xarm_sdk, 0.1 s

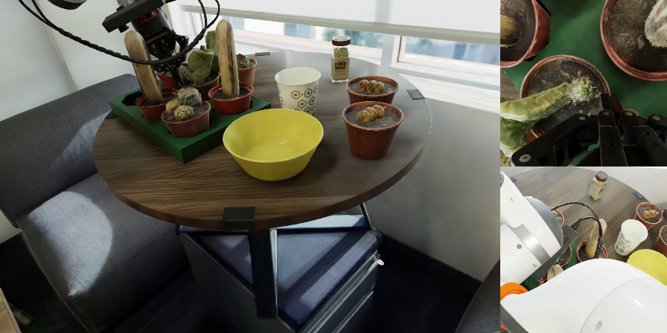R 635 127 78, 7 -36 -93, -68 66 -31, 5. Camera 229 -578 379, 52 62 -59, 71 -70 -11
arm.set_servo_cartesian([635.2, 127.5, 78.2, -161.5, -11.7, -137.8])
arm.set_gripper_position(45)

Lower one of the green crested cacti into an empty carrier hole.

arm.set_servo_cartesian([635.3, 127.4, 78.2, -161.5, -11.8, -137.9])
arm.set_gripper_position(22)
